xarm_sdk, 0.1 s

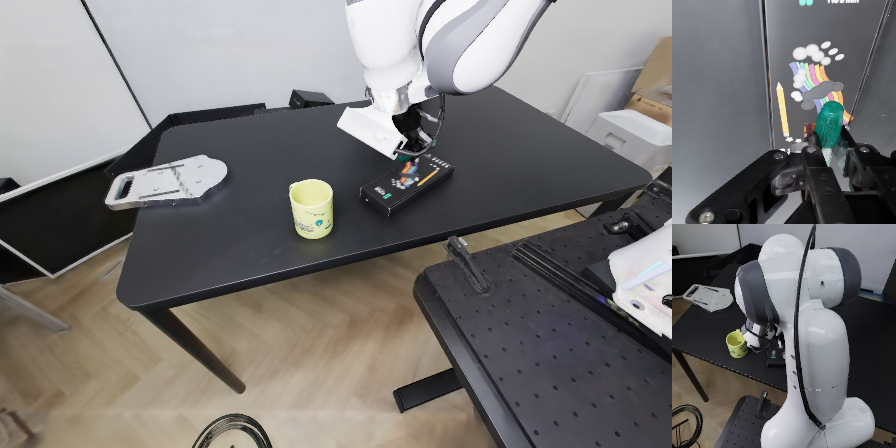R 405 207 110, 16 -42 -89, 94 34 1, 17. Camera -50 528 454, 65 -20 -73, -31 -95 -1
arm.set_servo_cartesian([405.4, 207.1, 110.1, 179.3, 27.0, 109.6])
arm.set_gripper_position(165)

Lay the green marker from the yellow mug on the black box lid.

arm.set_servo_cartesian([407.2, 208.6, 99.1, 179.9, 28.4, 110.4])
arm.set_gripper_position(1)
